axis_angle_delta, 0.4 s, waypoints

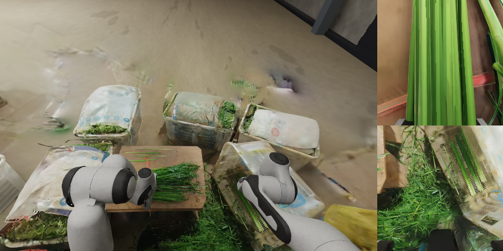R 324 -312 663, -1 1 -100, -3 -100 -1, 78. L 421 239 371, 0 0 -100, 100 -5 0, 37. Camera -57 28 1495, 70 -1 -71, 1 -100 2

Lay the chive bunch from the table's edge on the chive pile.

left position: 1.4 -0.6 6.1; rotation: -0.46 0.75 0.48 0.4; gripper: 3.3
